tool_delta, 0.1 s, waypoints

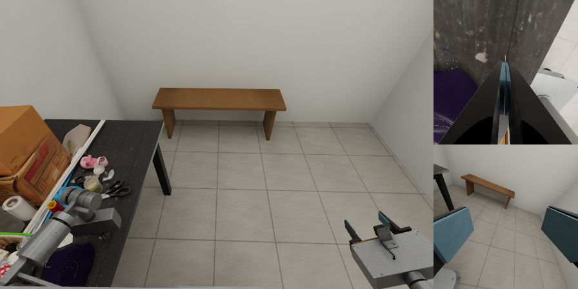R 408 554 251, 0 35 94, 94 -32 12, 82. L -435 818 325, 0 100 0, 98 0 19, 0. Base. Camera 859, 0 70 71, 100 0 0

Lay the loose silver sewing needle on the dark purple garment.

R501500500500500500500 L501500477500500500499 B500500500
